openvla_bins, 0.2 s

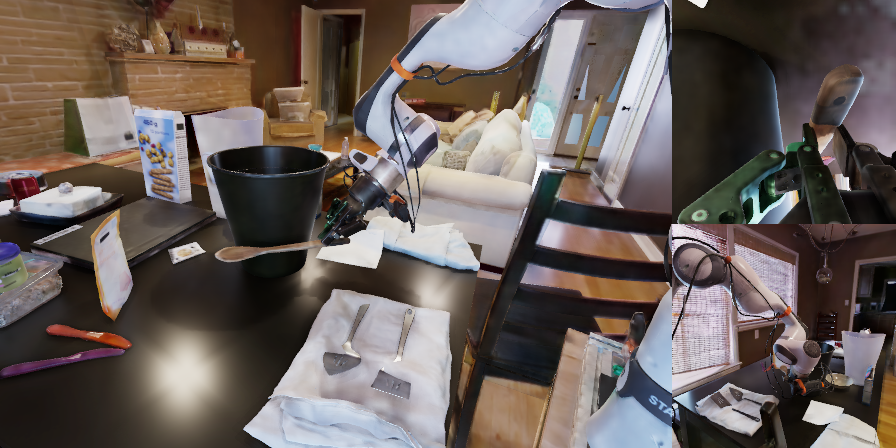R -23 33 824, -67 74 6, 40 43 -81, 19. Camera 479, 4 -91 -41

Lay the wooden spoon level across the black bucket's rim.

138 102 110 129 126 129 0
